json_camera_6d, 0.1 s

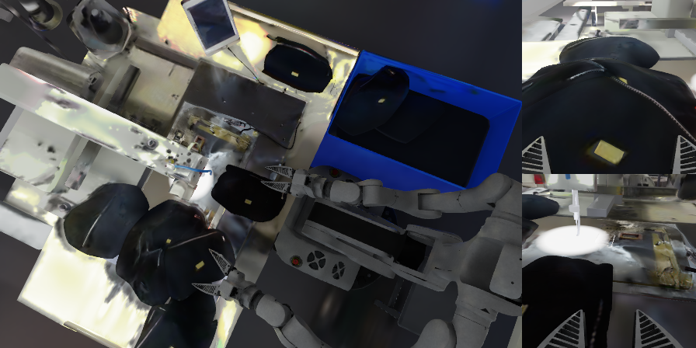R 24 7 1416, -85 -18 49, 28 -95 12, 47. L -206 336 1334, -79 -30 53, 43 -89 13, 119. Camera 1462, 0 -15 -99
{"right": {"position": [0.024, 0.007, 1.416], "rotation": [-0.449, -0.242, -0.861, 0.279, -0.953, 0.122], "gripper": 0.047}, "left": {"position": [-0.206, 0.336, 1.334], "rotation": [-0.434, -0.338, -0.835, 0.435, -0.891, 0.134], "gripper": 0.119}}

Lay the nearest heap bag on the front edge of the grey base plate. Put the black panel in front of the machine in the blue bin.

{"right": {"position": [0.011, 0.004, 1.421], "rotation": [-0.459, -0.249, -0.853, 0.272, -0.953, 0.132], "gripper": 0.047}, "left": {"position": [-0.214, 0.333, 1.336], "rotation": [-0.429, -0.335, -0.839, 0.441, -0.888, 0.129], "gripper": 0.119}}
